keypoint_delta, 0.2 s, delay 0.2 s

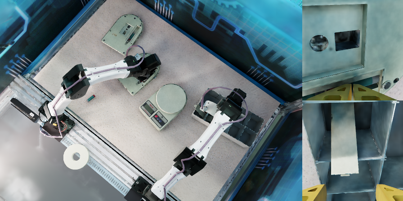R 327 1155 170, 18 98 -4, 52 -6 85, 39. L -4 1236 427, 29 92 25, 69 -38 62, 0. Camera 1281, 0 98 22, 100 0 0

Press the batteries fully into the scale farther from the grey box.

R501517502490497485499502497 L480513481476512489475507488
